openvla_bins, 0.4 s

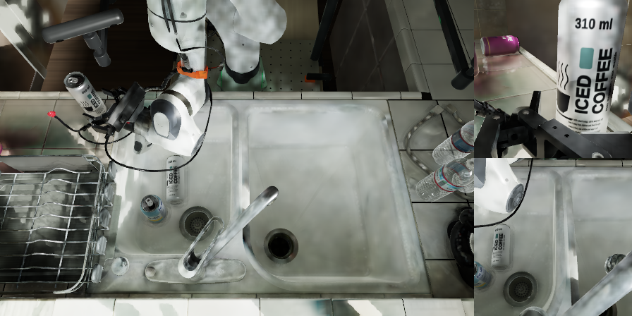R -416 -160 924, -92 -35 20, 40 -84 38, 88. Camera 839, 0 -41 -91

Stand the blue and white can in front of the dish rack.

160 142 112 126 138 115 255
